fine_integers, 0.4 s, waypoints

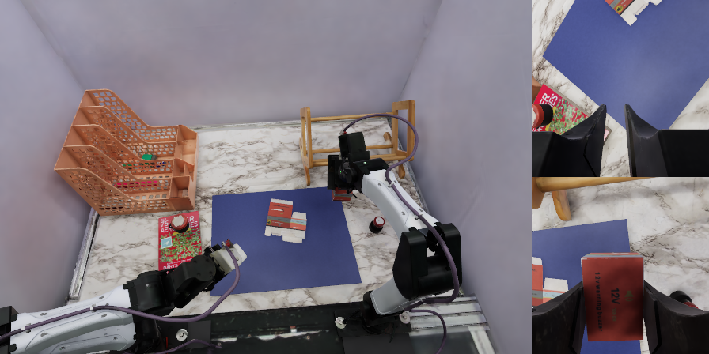R 374 -274 138, 58 -6 -81, -9 -100 1, 55. L 160 93 134, 65 -53 -55, -75 -58 -33, 21. Camera -127 -18 934, 56 -2 -83, -7 -100 -2
37445,-27373,13760,29529,-1312,9560,5486,16014,9295,13447,22688,-13719,14229,2069

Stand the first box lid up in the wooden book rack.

46223,-41620,15436,29890,379,10459,4492,16013,9297,13484,22677,-13705,14241,2018
